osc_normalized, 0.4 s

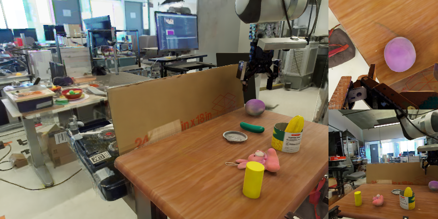R 665 -264 89, 0 0 -100, 43 90 -1, 88. Camera 264 424 285, 77 -55 -33, -59 -81 -2

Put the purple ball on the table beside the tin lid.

[-0.006, 0.008, -0.202, 0.006, -0.005, 0.132, -1.00]
